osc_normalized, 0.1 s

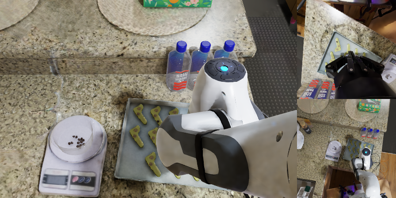R 380 -80 66, 0 0 -100, 1 100 0, 6. Camera 90 180 812, 55 -24 -80, -37 -93 2

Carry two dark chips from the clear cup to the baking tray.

[0.003, 0.002, -0.023, -0.001, 0.002, -0.003, 0.99]
